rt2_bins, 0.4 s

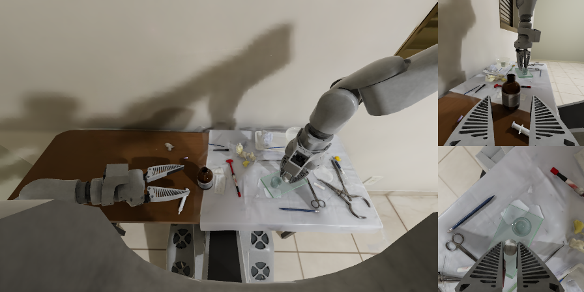R 182 -228 33, 0 1 -100, 66 75 1, 28. L 144 134 77, 29 -92 -28, -95 -30 0, 82. Base. Head 0 52. Camera -115 23 593, 61 -1 -79, 0 -100 1

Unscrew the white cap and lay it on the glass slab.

0 127 128 126 128 129 127 211 128 128 128 128 128 128 77 128 128 128 128 128
